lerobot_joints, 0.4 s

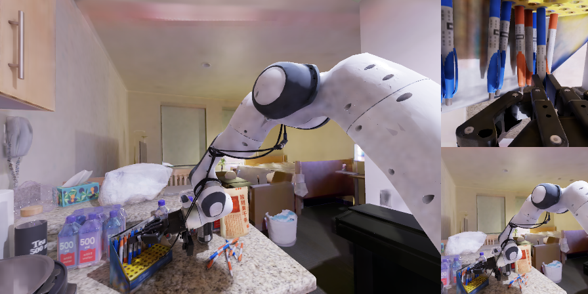R joints -15 36 11 -108 96 116 -146, 702 144 129, 43 87 -23, -90 43 -6, 12. Camera 113 326 417, 70 -71 1, -71 -70 -2
{"j1.pos": -15.0, "j2.pos": 36.2, "j3.pos": 10.8, "j4.pos": -107.6, "j5.pos": 95.8, "j6.pos": 116.3, "j7.pos": -146.4, "grip.pos": 14}

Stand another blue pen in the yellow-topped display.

{"j1.pos": -14.9, "j2.pos": 37.8, "j3.pos": 10.8, "j4.pos": -106.4, "j5.pos": 95.8, "j6.pos": 116.2, "j7.pos": -146.9, "grip.pos": 0}
